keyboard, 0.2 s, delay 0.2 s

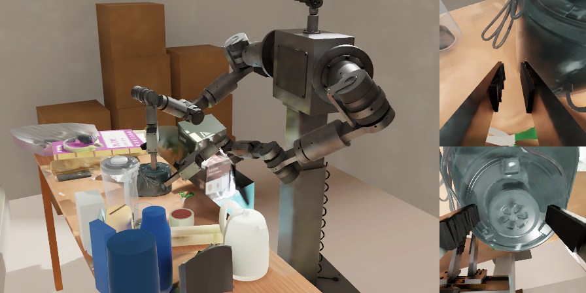R -287 781 1923, 0 100 0, -9 0 100, 76. L -220 836 1843, -79 61 -5, -1 7 100, 17. Camera 911, 0 34 94, 100 0 0

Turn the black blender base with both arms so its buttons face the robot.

R> d1 e1 x40 L> a1 f1 x1
